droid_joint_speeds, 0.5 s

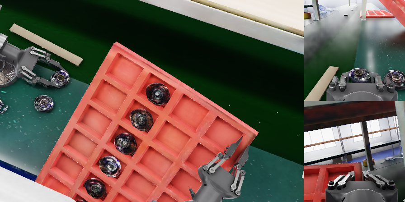R joints 72 -76 -155 120 17 21 22, 382 -284 202, 98 -21 -4, -22 -95 -20, 19. L joints 29 -48 18 -42 -32 -32 76, 449 231 9, 7 -90 -42, -100 -8 0, 52. Camera 38 -222 984, 41 17 -90, 39 -92 0

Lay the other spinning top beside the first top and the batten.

[0.00, 0.00, 0.00, 0.00, 0.00, 0.00, 0.00, 1.00, 0.00, 0.01, 0.00, -0.01, 0.00, 0.01, -0.01, 0.27]
